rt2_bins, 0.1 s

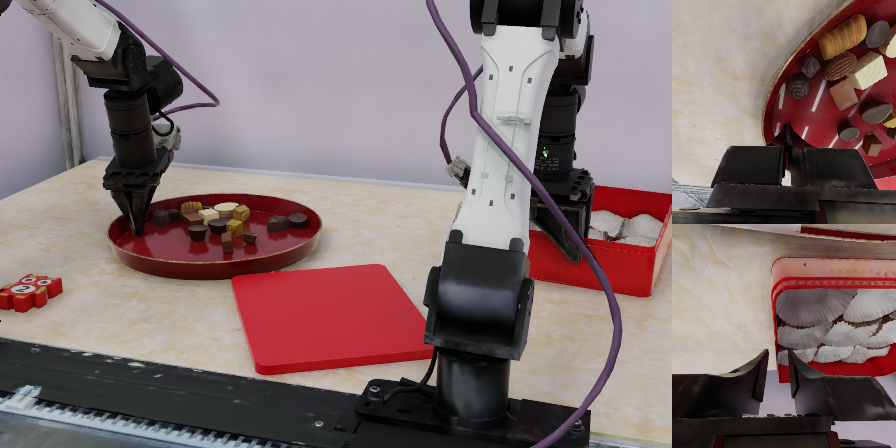R 392 -369 52, 5 -1 -100, 99 -14 5, 31. L 388 240 19, 26 4 -96, 15 -99 0, 0. Camera -683 -397 435, 90 28 -32, 30 -95 0

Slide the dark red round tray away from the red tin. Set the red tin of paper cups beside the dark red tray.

0 128 128 128 128 128 128 169 128 128 128 128 128 128 255
